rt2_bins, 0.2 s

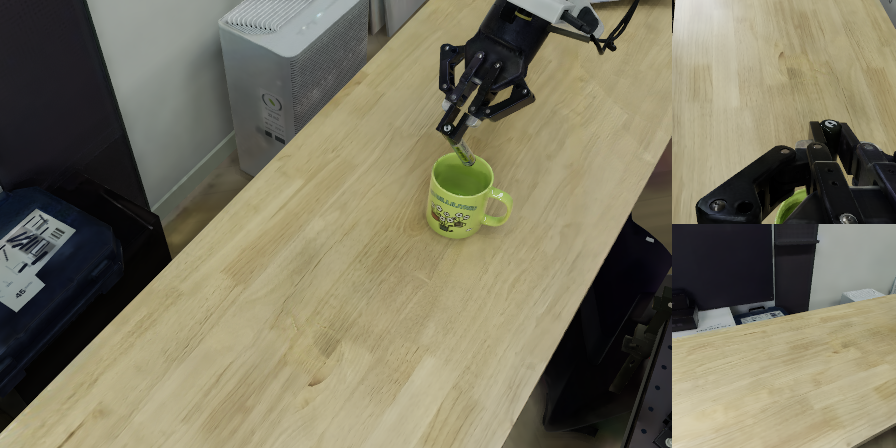R 486 -284 222, 20 72 -67, 96 -26 0, 17. Camera 294 363 862, 30 -55 -78, -88 -48 0

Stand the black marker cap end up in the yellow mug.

0 128 128 128 128 128 128 255
